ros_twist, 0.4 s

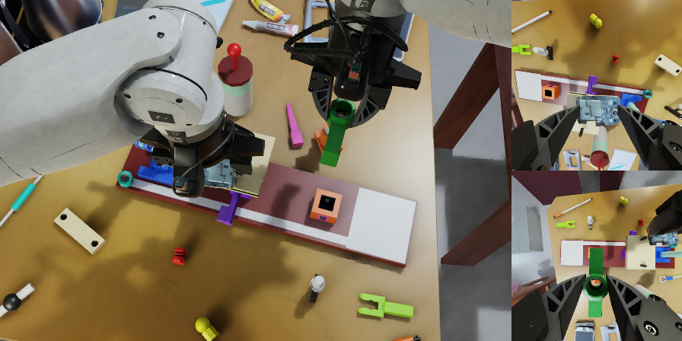R 454 -31 222, -26 5 -97, 18 98 0, 32. L 382 133 168, 5 -6 -100, 3 100 -6, 68. Camera 92 42 834, 40 4 -91, 11 -99 0

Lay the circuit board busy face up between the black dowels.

right_twist: {linear: {x: 0.000, y: 0.000, z: 0.000}, angular: {x: 0.00, y: 0.00, z: 0.00}}
right_gripper: {position: 0.000}
left_twist: {linear: {x: 0.058, y: -0.057, z: -0.007}, angular: {x: 0.10, y: 0.09, z: -0.22}}
left_gripper: {position: 0.027}
